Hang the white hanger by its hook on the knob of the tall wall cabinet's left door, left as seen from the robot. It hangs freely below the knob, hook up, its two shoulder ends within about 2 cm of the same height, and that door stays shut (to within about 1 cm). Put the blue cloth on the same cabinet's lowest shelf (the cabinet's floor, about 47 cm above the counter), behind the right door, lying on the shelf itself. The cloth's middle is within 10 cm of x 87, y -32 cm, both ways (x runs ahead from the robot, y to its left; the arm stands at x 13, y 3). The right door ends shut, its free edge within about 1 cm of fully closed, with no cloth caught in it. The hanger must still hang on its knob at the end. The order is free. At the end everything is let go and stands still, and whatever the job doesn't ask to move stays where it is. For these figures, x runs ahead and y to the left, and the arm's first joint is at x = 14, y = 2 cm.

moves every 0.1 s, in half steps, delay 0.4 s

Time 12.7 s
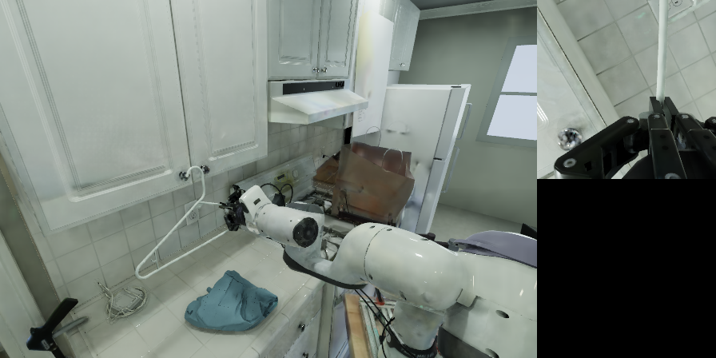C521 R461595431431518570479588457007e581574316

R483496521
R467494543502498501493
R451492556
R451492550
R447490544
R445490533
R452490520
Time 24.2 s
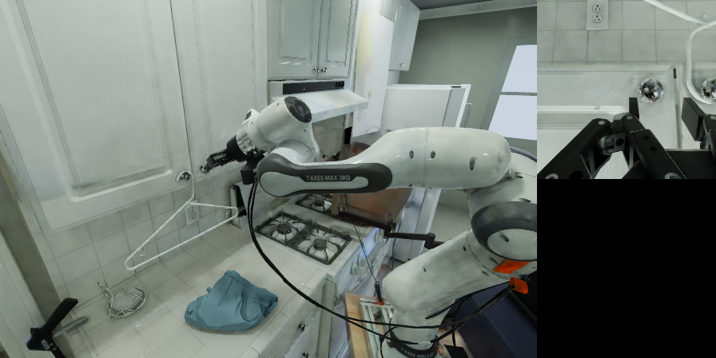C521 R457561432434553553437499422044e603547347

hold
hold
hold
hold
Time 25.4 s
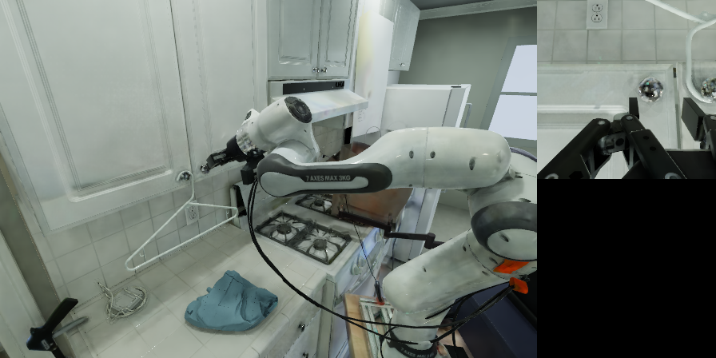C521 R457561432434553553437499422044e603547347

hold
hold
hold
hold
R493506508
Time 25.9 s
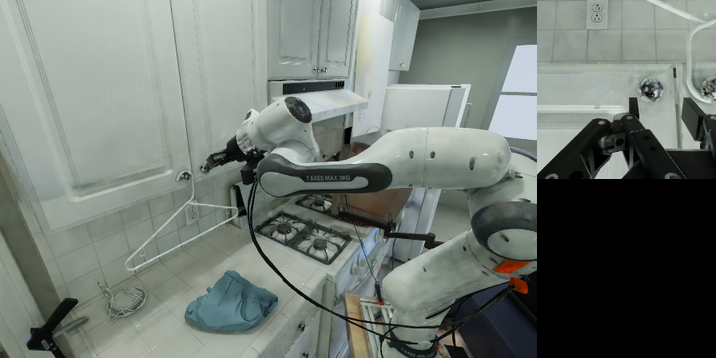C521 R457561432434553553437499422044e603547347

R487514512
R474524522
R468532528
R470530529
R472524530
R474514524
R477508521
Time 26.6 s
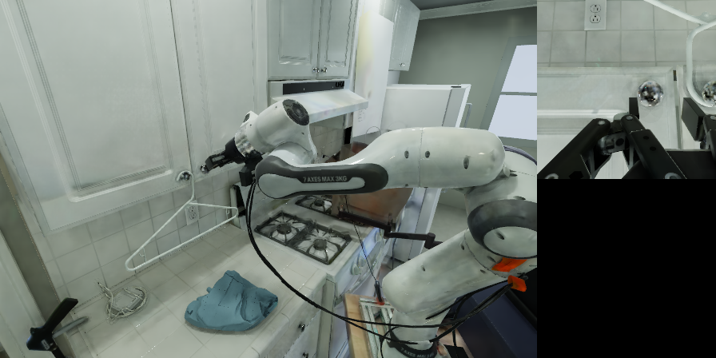C521 R455563433433553552438499422044e601546348

R478502517
R478498517
R477496517
R477494517
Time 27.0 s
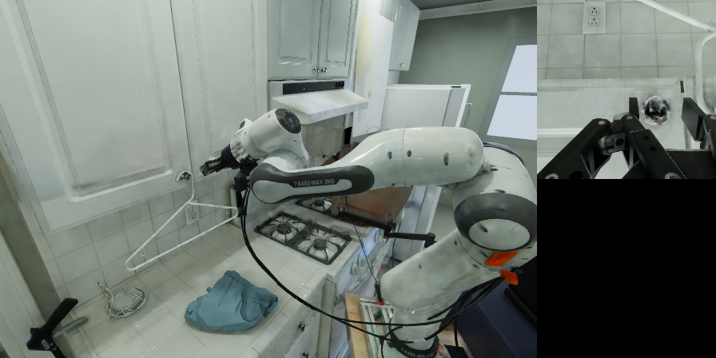C521 R452568436433553552438498422044e597545351

R477494517
R482492514
R486490510
R489488507
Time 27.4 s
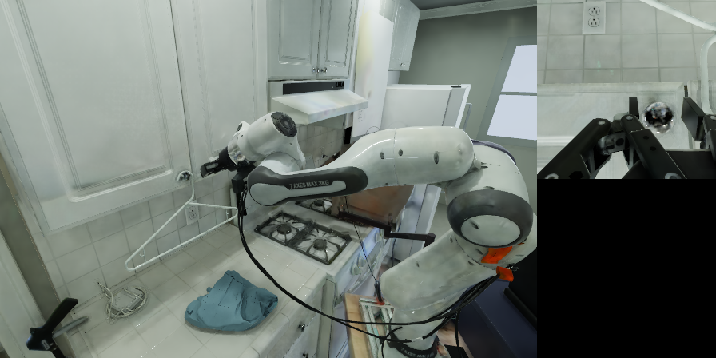C521 R450570438433553552437498422044e595545353

R492486505
R493486506
R493488506
R494490504
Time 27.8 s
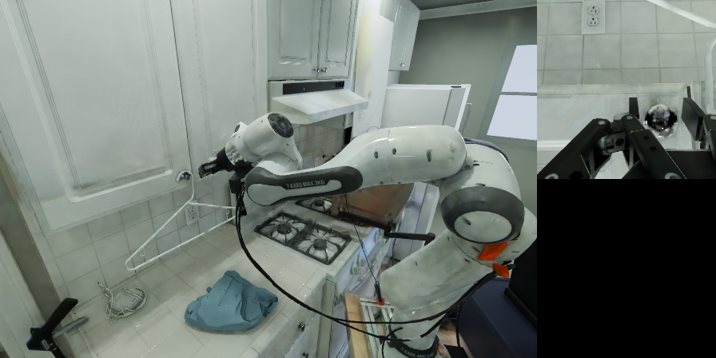C521 R448571439433553552438498422044e594545355

R497496503
hold
hold
hold
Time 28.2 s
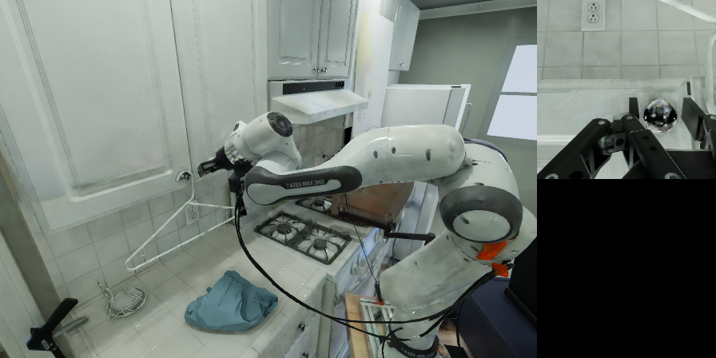C521 R447569440433552553438499422044e593544355

hold
hold
hold
R503500499501502498460
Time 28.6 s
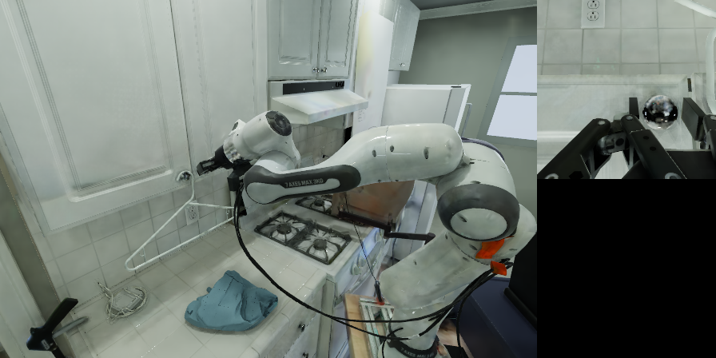C521 R447569440433552553438499422044e593544356

R503500499501502498460
R503498499501502498460
R501498498500500500468
R501498498500500500468
R501498498500500500468
hold
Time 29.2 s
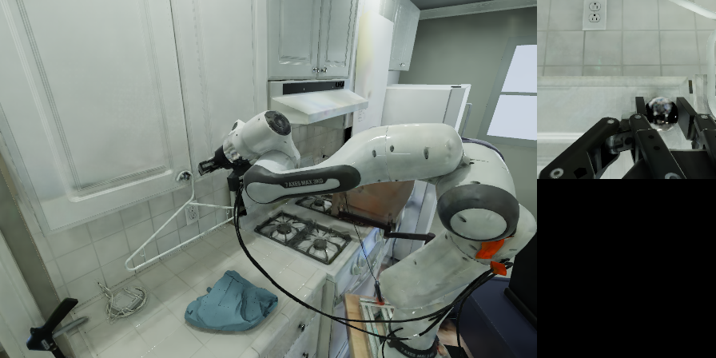C521 R447569440434553553437499422033e593544356

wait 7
R509498493500496500490
R520498486499492497490
R545500472498484495490
R569500458496474494490
R581500451496470494490
R591500451496468494490
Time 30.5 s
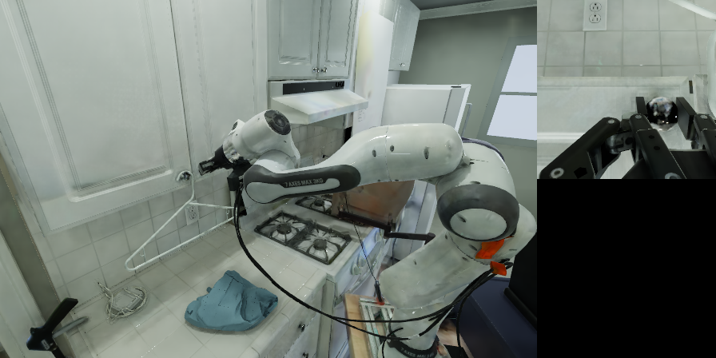C521 R447569440434554553437500422032e594544356

R598500452497466492490
R596500455498468493490
R601500459498468493490
R603500464498466495490
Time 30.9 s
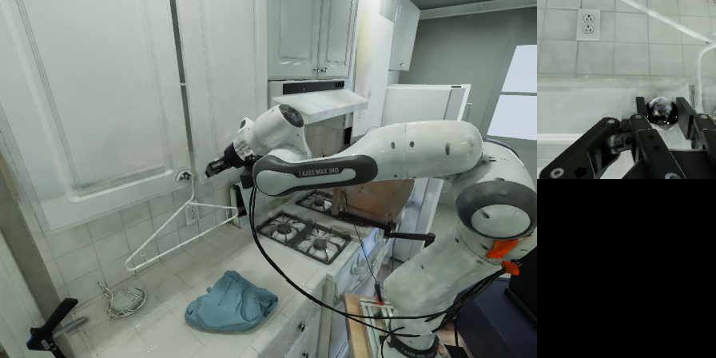C521 R454569435431558544445499416032e602544356

R602500468498468495490
R604500473498466495490
R607500478498466495490
R601500483499466497490
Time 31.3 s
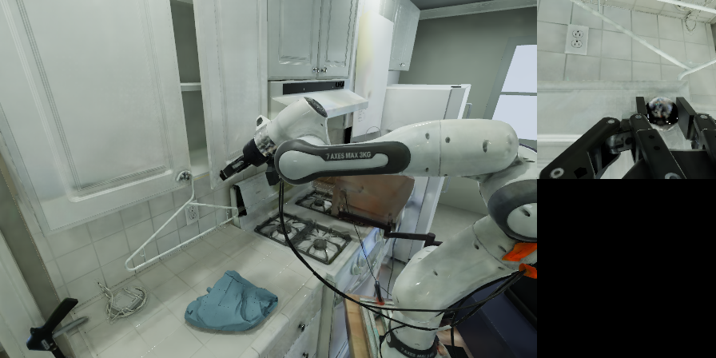C521 R467569429429563532458500409032e616545356

R601500487499466497490
R602500492499466497490
R596500494499468497490
R596500500499468497490
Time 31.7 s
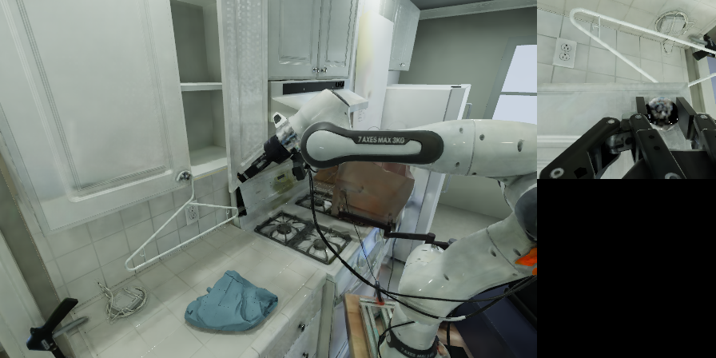C521 R481569425429568520473500404032e628548356

R595500504499466497490
R590500506499468497490
R590500511500466496490
R591502515500466494490
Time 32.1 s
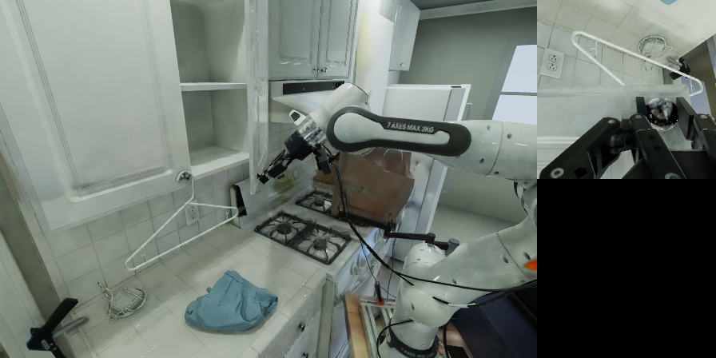C521 R496569424431572509488500401032e639552357

R583502517500466494490
R584502521500466494490
R583502525501466492490
R576502525499466491490
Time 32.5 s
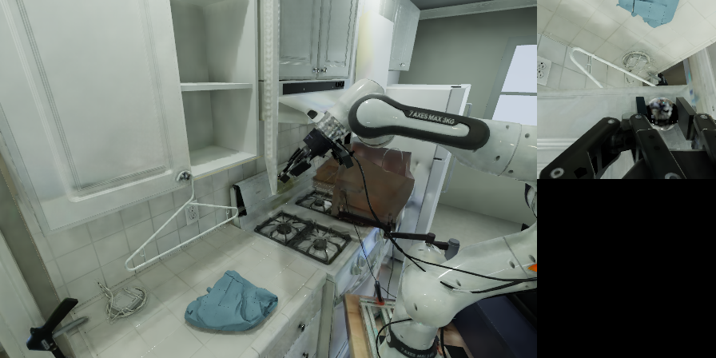C521 R513569426434575497505500400032e647556358

R576502531499464491490
R575502533502462490490
R571502533502464490490
R569502537502462490490
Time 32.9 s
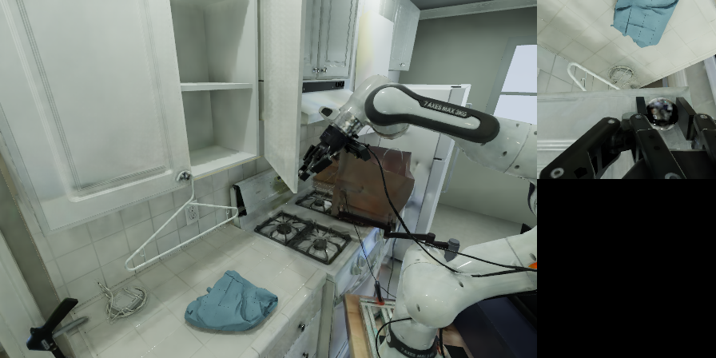C521 R527570429439578489519501402032e651558361

R570502542500462489490
R566502540500462489490
R560502540500464489490
R549502536500466489490
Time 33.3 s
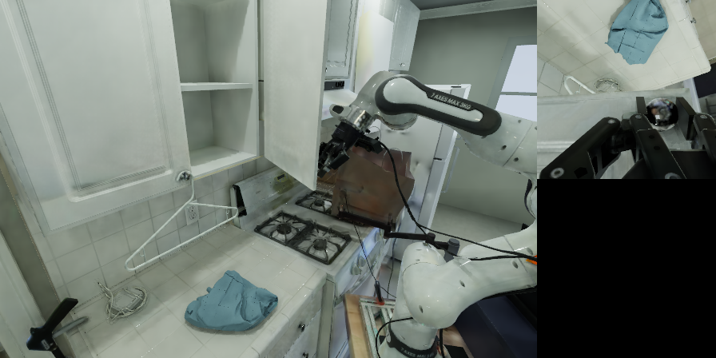C521 R538570435443581483531502405032e653559366

R540502530500470489490
R531502525499472491490
R525502518498476493490
R518502513498478493490
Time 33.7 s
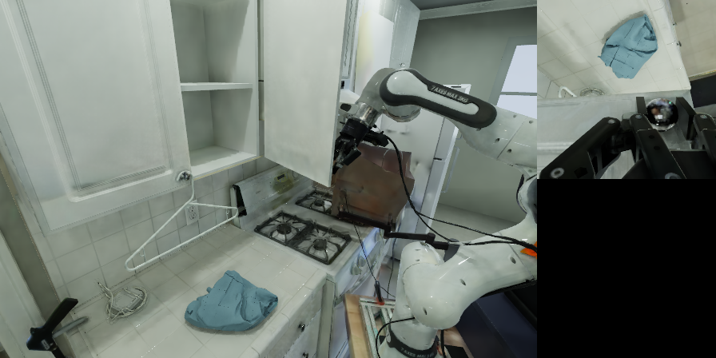C521 R549570442450583478544502410032e653558372

R511504506498482495490
R509504504498484495490
R507504503497484497490
R511504506497482497490
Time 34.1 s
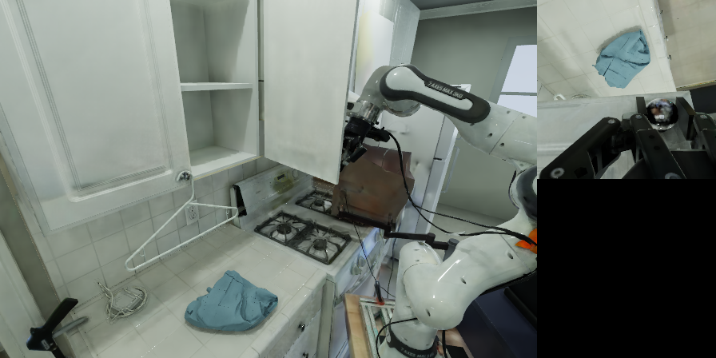C521 R554570447454585475551502414032e651556376

R512504509497482497490
R511504506498482495490
R507504503498484495538
R503504499497486497539
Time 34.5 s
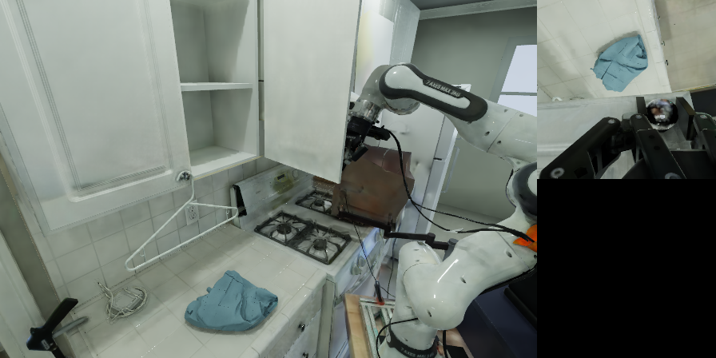C521 R556570448456586474553502415032e651556377

R500504496497488497538
R494504500496488499531
R485508505498490499523
R479512509500490500514
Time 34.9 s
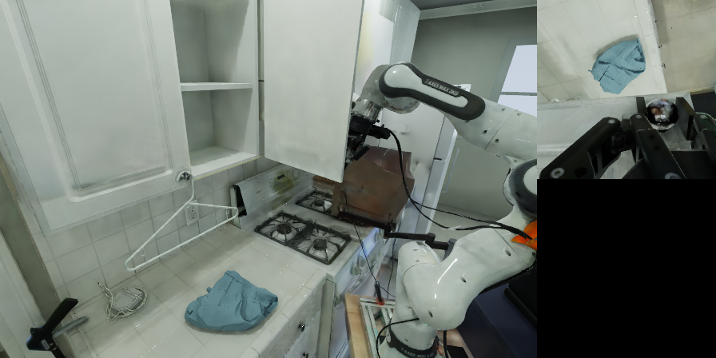C521 R558569450458587473556502417036e650555379

R479514509500492500505
R485512511
R489508513
R496502511
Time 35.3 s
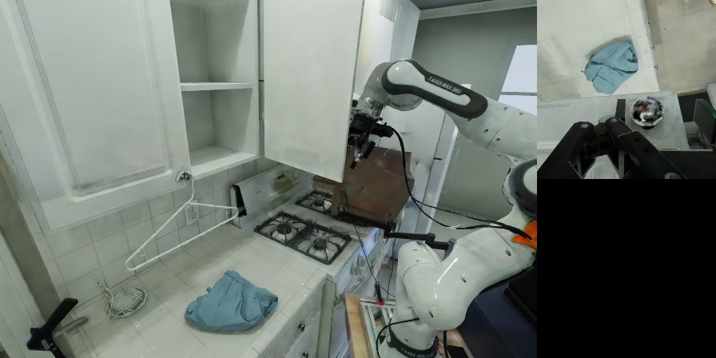C521 R560568448459587471558500419068e650555380

R496498509
R500498506
R499498504
hold
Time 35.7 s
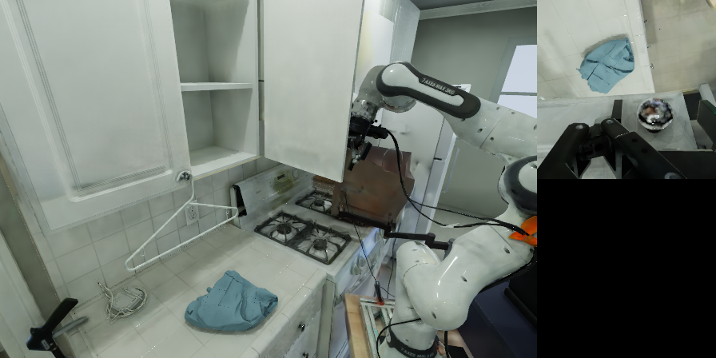C521 R558570448461587469561499421070e649555382

hold
hold
hold
hold
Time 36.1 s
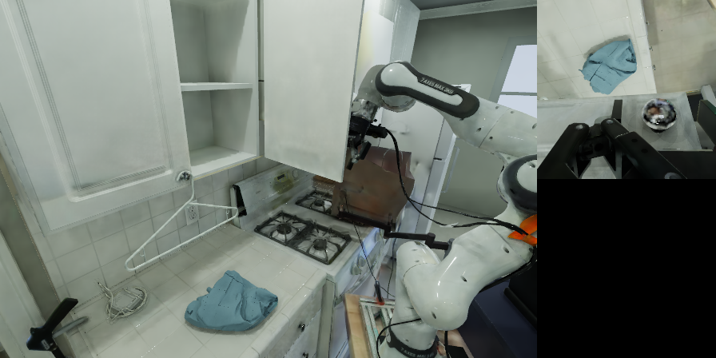C521 R558570450461587470561500420070e649555382

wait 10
R510502508
R520498516
R545494522501508498500
R567490526500514496500
R572488502502526490500
R570488473502538484500
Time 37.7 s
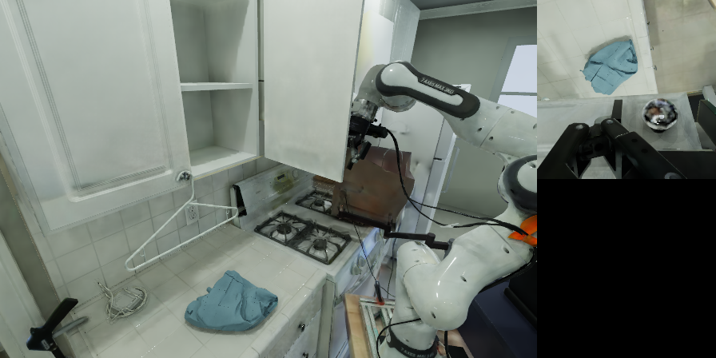C521 R558570450461587470560500420070e649555381

R563490447501546479500
R559496430502548477500
R556502425503550475500
R557506428503550475500
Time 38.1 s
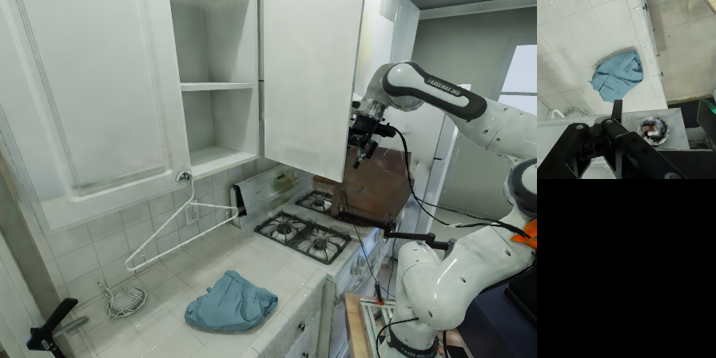C521 R566570453460588476553501415070e650556378

R552508426502552477500
R546508425502552477500
R517512421500550478500
R491514415498550478500
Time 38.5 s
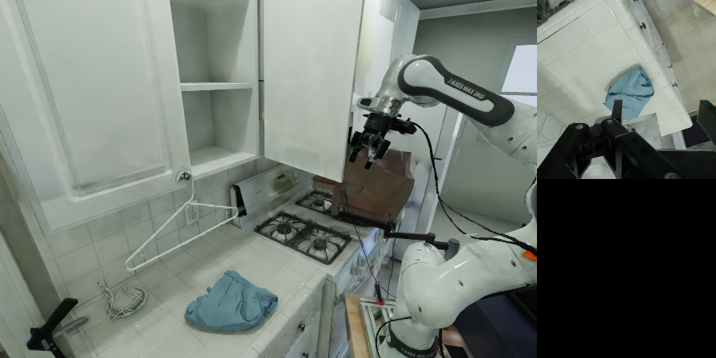C521 R574567444466594490528500404070e652559363

R481514433496538481500
R464514437493532485500
R451512438492530488500
R439510434489530489500
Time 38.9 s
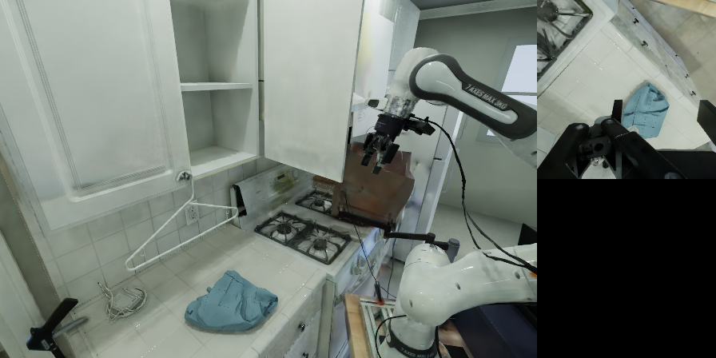C521 R578568435473596499507501400070e652562353

R452506447490522492500
R447506448490522492500
R441504446490524492500
R431504440489528489500
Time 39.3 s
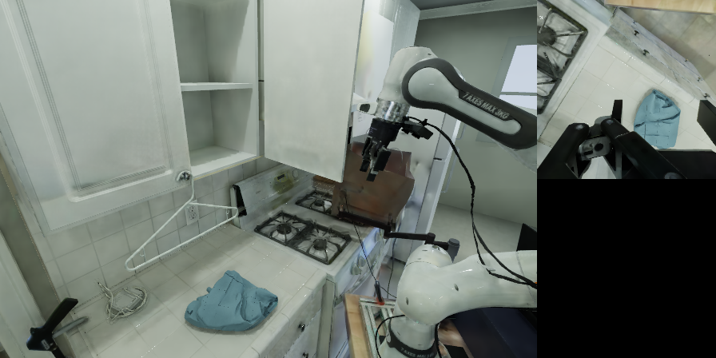C521 R571570426482598504491503400070e649562346

R446502452490522492500
R442506455493520491500
R439510453495520492500
R428512447495522492500
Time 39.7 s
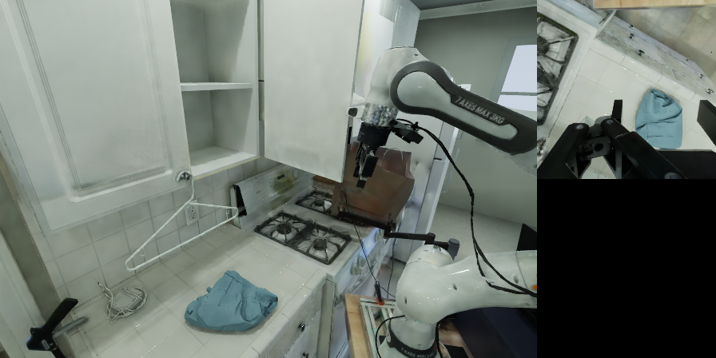C521 R563571418487599505480502402070e645561344

R439508458496518494500
R435516462499516497500
R432522466503516499500
R423530460504516500500
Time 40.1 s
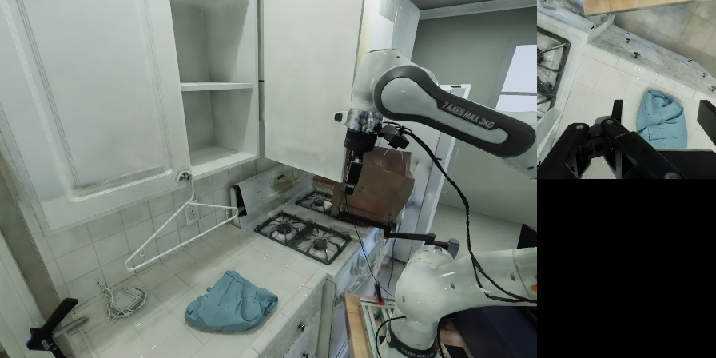C521 R554574411493600506471504404070e641559343

R440524466503512499500
R439530468504510500500
R436536471506508500500
R427544468510506502500
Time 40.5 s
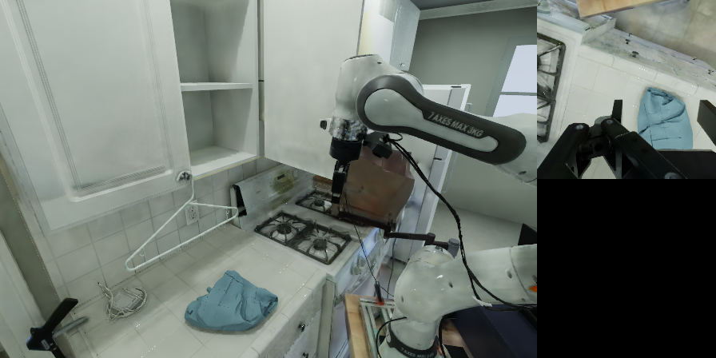C521 R545577405497600509465507407070e637558342

R442536474506506500500
R442538474508506501506
R437540474508506501506
R428548470512506502505
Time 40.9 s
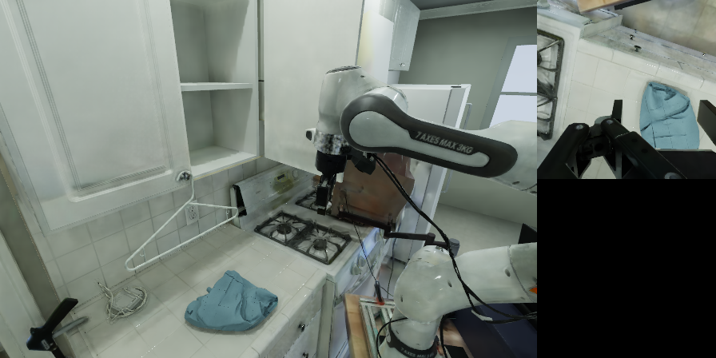C521 R536583401499599515462514409070e634557340

R442538474508504501500
R442540474508504501500
R437540474510506502500
R430544471513506501500
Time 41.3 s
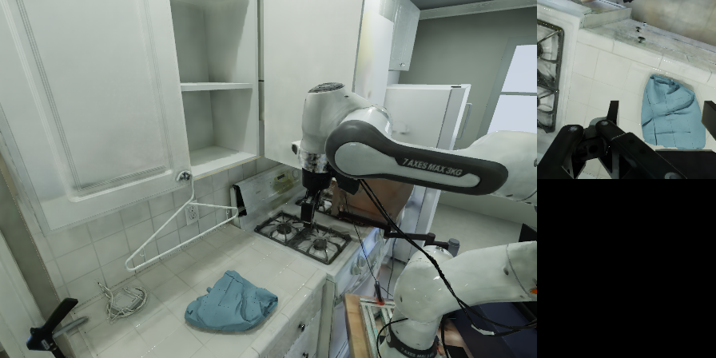C521 R527590398501597523461521410076e632557339

R443534476508504501500
R442536478511504500500
R438536478513506501500
R428544475515506499500
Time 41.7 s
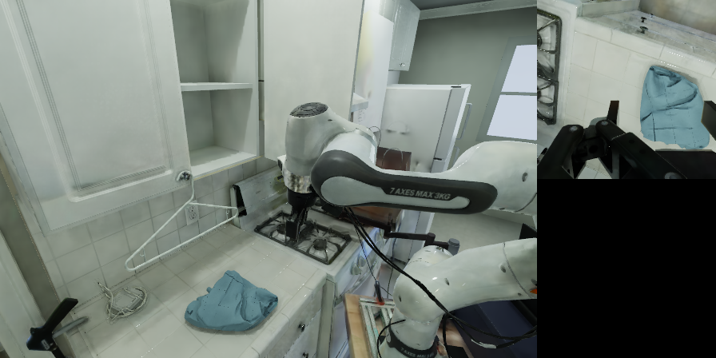C521 R519598395501595530460528412076e629556338

R441532480511504500500
R438534478511504498506
R434532477513504501506
R423538473515504499505
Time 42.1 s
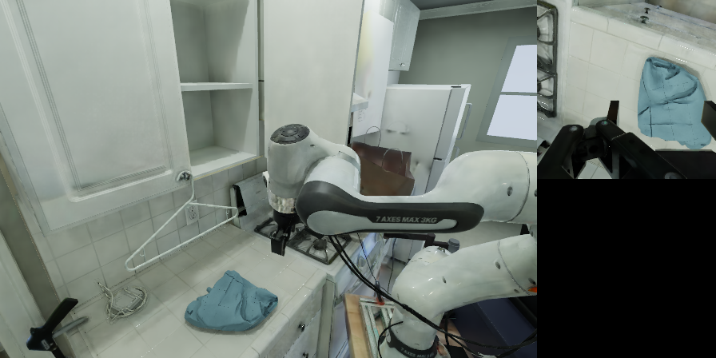C521 R510605391502593536460534415076e624555337

R435524473511504500500
R432526472511504500500
R425526472511504500500
R418534469513504501500
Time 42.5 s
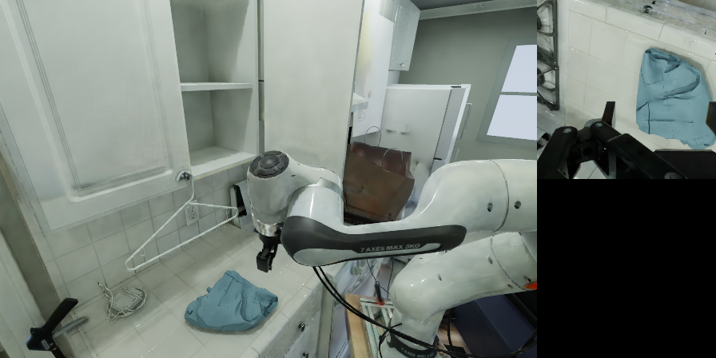C521 R502613389504590544460542418082e617553337

R430524471508504501500
R432530472508504501500
R431534474508502501500
R425546472511500500500
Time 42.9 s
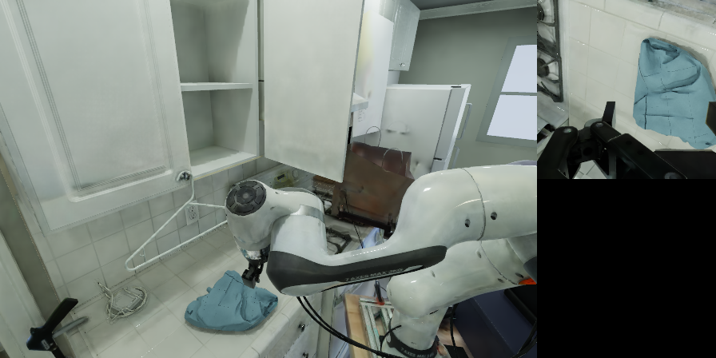C521 R494621386506585552460550423082e609552337

R437532474506500500500
R442538478504498500505
R444542483504496500505
R444554485507496498500
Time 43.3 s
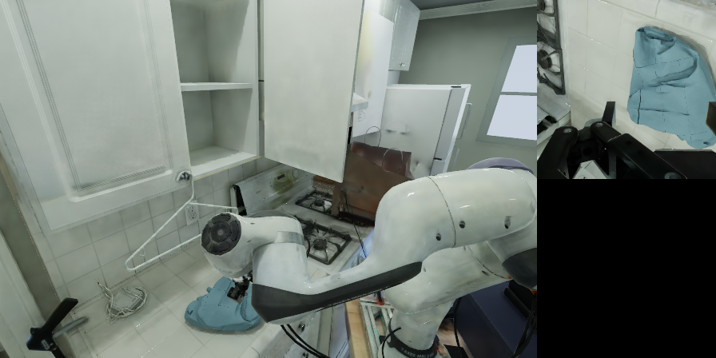C521 R486629384507581558461556427082e599551338

R454538485
R460540491505494498500
R463542497505492498500
R464554499507488494500
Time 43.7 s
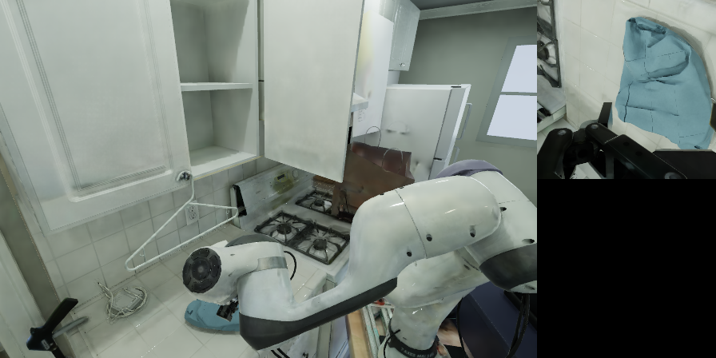C521 R480639383508578563466561429088e589552339

R470540501508490497500
R476548506507486494500
R479554509505484491500
R481564510504482491500
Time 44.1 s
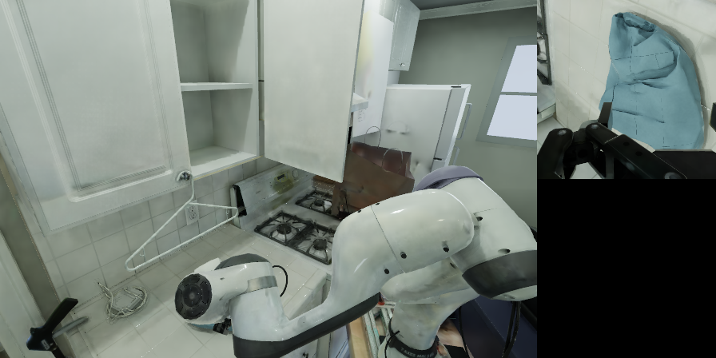C521 R477650383509576564470563429088e582555337

R480550507503486493500
R481544504502488494500
R479534499501490496500
R479530494500490496500
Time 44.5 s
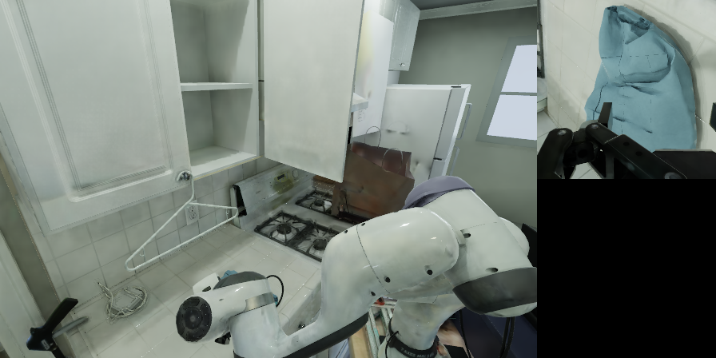C521 R476661385509574567478567429088e578558334

R478526491499492497500
R478520491498492499500
R476514489498494499500
R477510487496494500500
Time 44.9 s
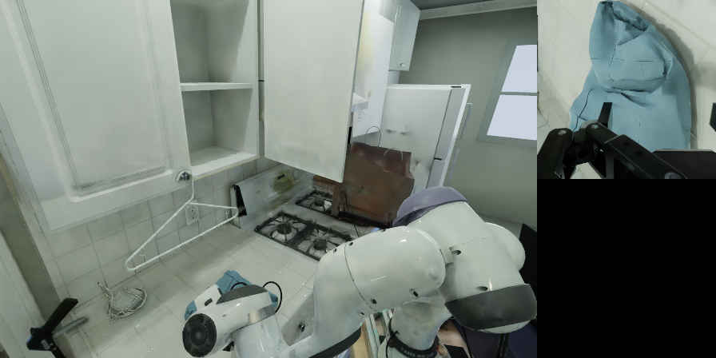C521 R477670388509572569486570429088e574562331

R477508487496496500500
R477506487496496500500
R477508487
R476502484
